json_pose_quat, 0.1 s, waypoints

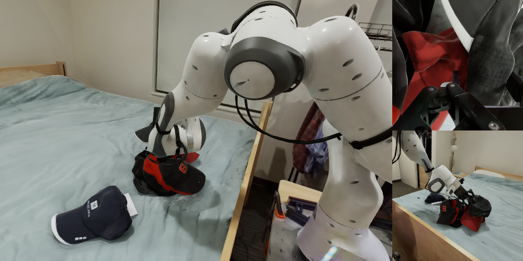R 632 -232 142, 48 -57 -66, 33 -59 74, 60. Camera 197 531 565, 35 -84 -41, -90 -42 9
{"arm": {"position": [0.632, -0.232, 0.142], "rotation": [0.376, 0.876, 0.257, 0.162], "gripper": 0.060}}

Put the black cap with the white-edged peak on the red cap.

{"arm": {"position": [0.630, -0.232, 0.141], "rotation": [0.378, 0.875, 0.252, 0.166], "gripper": 0.079}}
